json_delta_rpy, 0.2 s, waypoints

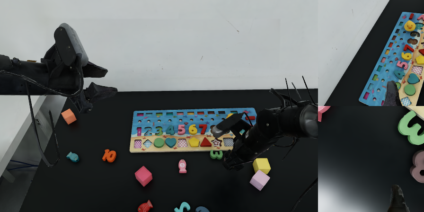R 344 -153 61, 16 14 -98, 57 -82 -3, 42. L 395 159 327, 48 -69 -55, -88 -41 -25, 49. Camera 26 40 642, 68 2 -73, -3 -100 -5

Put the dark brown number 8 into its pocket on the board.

{"right": {"position": {"x": 2.4, "y": -8.4, "z": 11.0}, "rotation": {"roll": 0.5, "pitch": -2.5, "yaw": -1.6}}, "left": {"position": {"x": -0.1, "y": 0.0, "z": 0.0}, "rotation": {"roll": 0.0, "pitch": 0.1, "yaw": 0.0}}}
